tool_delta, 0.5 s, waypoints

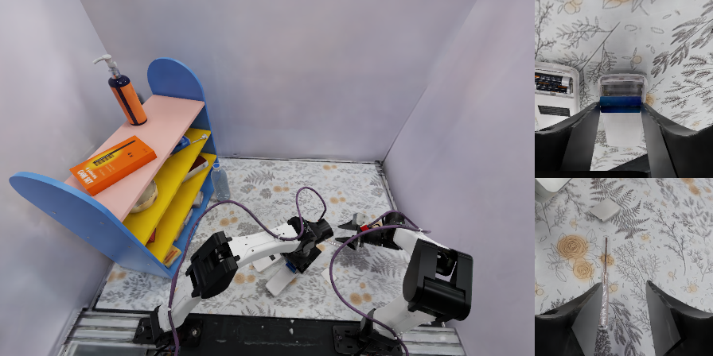R 279 781 388, -87 31 39, 33 -21 92, 44. L 105 815 284, 12 98 12, 69 0 -73, 43. Camera 859, 1 77 64, 100 -1 0

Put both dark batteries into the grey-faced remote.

R523496517473488529501 L428497451495510507493
